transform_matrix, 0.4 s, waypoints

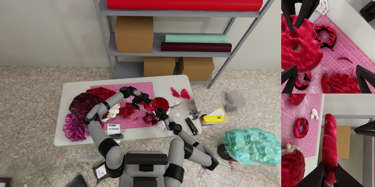R 439 -85 151, 76 62 -22, 18 11 98, 10. L 441 13 199, -27 -32 -91, -78 63 1, 89. Camera -91 24 1344, 49 1 -87, 2 -100 0
right matrix: -0.629 0.184 0.755 0.439 0.777 0.115 0.619 -0.085 0.027 0.976 -0.215 0.151; gripper: 0.010
left matrix: -0.570 -0.776 -0.271 0.441 -0.707 0.631 -0.320 0.013 0.419 0.009 -0.908 0.199; gripper: 0.089

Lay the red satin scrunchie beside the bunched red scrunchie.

right matrix: -0.226 0.316 0.921 0.460 0.973 0.038 0.226 -0.206 0.036 0.948 -0.316 0.137; gripper: 0.004
left matrix: -0.419 -0.893 -0.164 0.442 -0.838 0.450 -0.308 -0.006 0.349 0.009 -0.937 0.163; gripper: 0.090
